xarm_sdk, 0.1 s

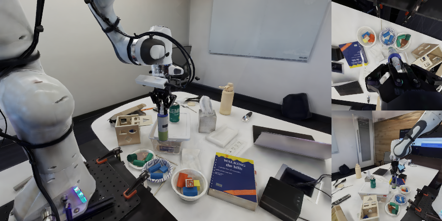R 430 27 311, -2 -1 -100, -19 98 -1, 28. Camera -20 -459 646, 62 64 -45, 71 -70 -2
arm.set_servo_cartesian([430.4, 27.4, 310.8, -179.5, -1.3, -168.9])
arm.set_gripper_position(271)

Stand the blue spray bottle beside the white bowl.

arm.set_servo_cartesian([416.5, -8.1, 315.2, -180.2, -0.2, -164.1])
arm.set_gripper_position(0)
